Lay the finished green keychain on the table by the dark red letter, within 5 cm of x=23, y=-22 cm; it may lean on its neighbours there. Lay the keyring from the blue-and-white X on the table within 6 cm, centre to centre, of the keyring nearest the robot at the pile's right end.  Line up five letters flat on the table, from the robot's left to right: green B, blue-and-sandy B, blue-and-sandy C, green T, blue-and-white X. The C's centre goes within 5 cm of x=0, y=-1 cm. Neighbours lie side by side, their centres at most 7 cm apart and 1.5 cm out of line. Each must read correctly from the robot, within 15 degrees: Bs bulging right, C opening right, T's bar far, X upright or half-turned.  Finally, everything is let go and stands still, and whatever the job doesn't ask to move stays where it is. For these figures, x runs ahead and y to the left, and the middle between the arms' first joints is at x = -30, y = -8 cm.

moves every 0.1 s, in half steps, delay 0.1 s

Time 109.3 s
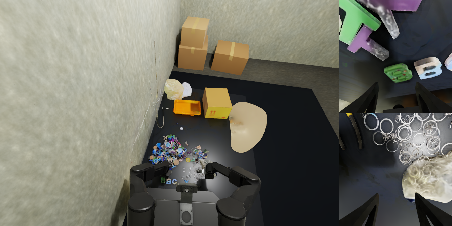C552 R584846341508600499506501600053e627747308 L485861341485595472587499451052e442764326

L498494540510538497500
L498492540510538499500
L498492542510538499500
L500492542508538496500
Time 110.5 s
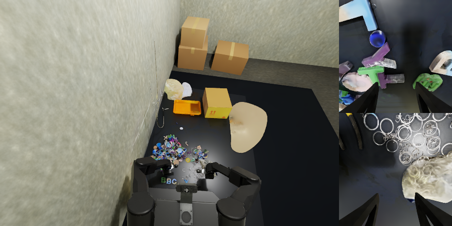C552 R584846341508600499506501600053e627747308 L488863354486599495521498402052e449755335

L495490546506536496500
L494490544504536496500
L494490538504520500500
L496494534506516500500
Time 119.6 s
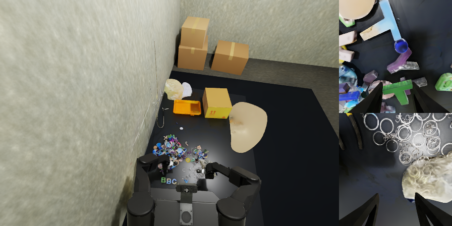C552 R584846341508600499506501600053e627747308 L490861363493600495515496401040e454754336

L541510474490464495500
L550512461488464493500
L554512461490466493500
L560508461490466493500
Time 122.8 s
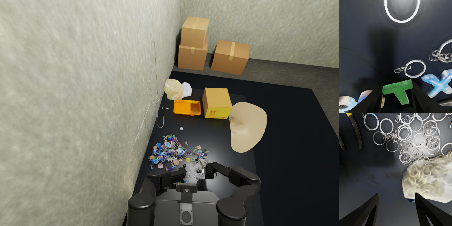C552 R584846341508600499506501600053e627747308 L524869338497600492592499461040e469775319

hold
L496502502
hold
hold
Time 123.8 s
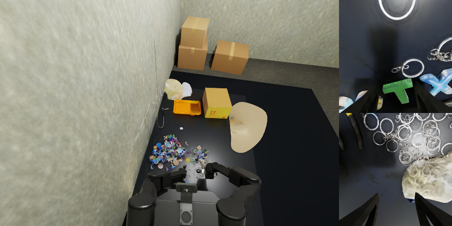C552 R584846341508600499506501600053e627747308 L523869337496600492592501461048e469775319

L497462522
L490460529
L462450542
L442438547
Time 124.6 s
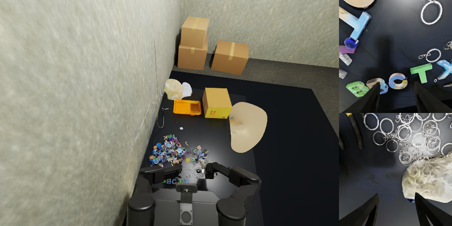C552 R584846341508600499506501600053e627747308 L513857344495600493592501460048e456770324

L479476525
L477478525
L479478523
L475478525
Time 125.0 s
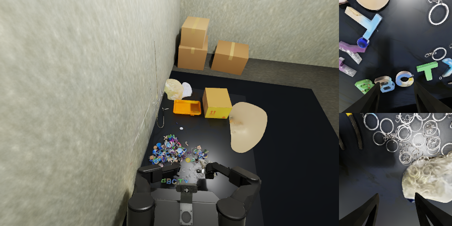C552 R584846341508600499506501600053e627747308 L510854346496600493591501460048e452768325

L473478527
L477480525
L481480523
L479480523
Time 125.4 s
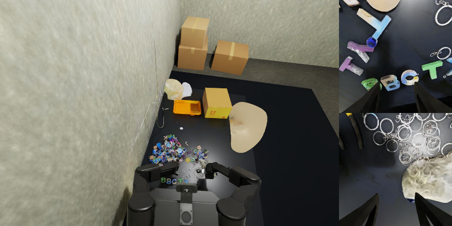C552 R584846341508600499506501600053e627747308 L507853348496600493592501460048e450767326

L481480521
L485482521
L491484519
L493486516
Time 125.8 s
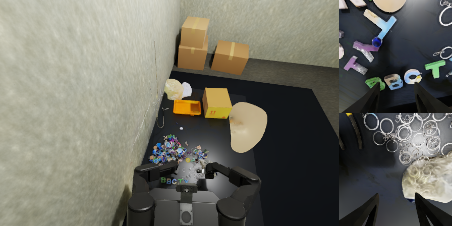C552 R584846341508600499506501600053e627747308 L506852349496600493592501460048e448766326

L493486516
L493486516
L493490514
L494496506
hold
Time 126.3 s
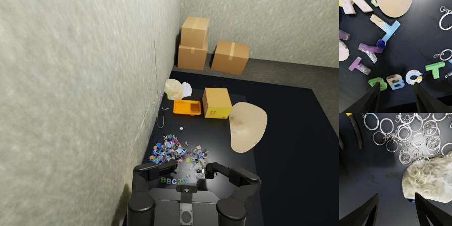C552 R584846341508600499506501600053e627747308 L505851351496600494592501461048e447765327

hold
hold
hold
hold
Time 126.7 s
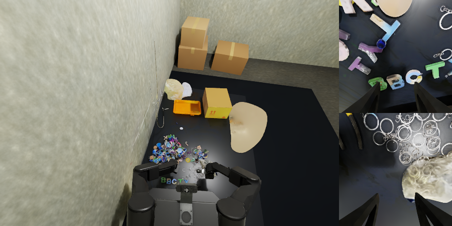C552 R584846341508600499506501600053e627747308 L505851351496600493592501461048e447765327

hold
hold
hold
hold
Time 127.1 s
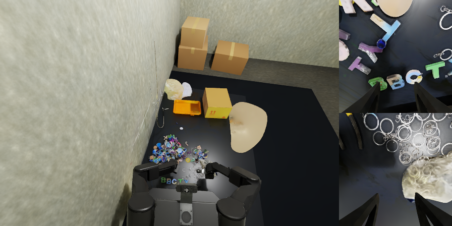C552 R584846341508600499506501600053e627747308 L505851351496600493592501461048e447765327

hold
hold
hold
hold
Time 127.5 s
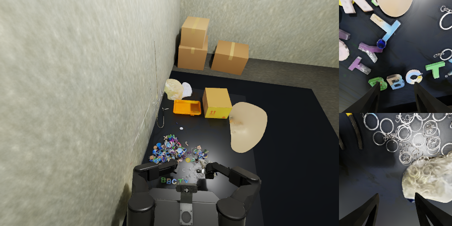C552 R584846341508600499506501600053e627747308 L505851351496600493592501461048e447765327

done
